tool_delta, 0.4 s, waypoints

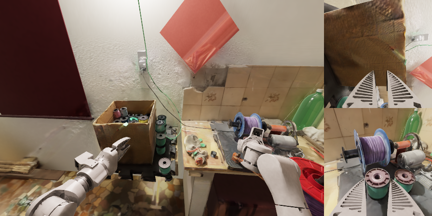R 473 501 553, 49 49 72, 82 0 -57, 63. L -170 431 485, 31 18 93, 14 -98 14, 31. Base. Camera 613, 0 45 89, 100 0 0

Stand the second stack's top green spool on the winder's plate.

R488501507500501499494 L500500501500499500501 B500500500
